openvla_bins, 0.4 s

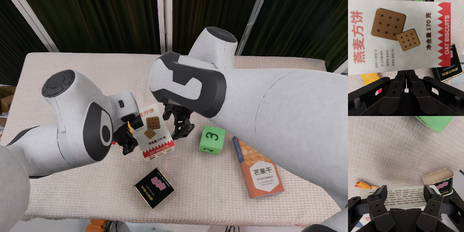R -11 31 766, -34 61 72, 37 78 -50, 63. L -121 76 750, 27 42 87, 36 79 -49, 2. Camera 847, 0 -39 -92

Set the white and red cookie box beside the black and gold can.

185 179 106 126 131 131 189 185 178 106 126 129 131 3
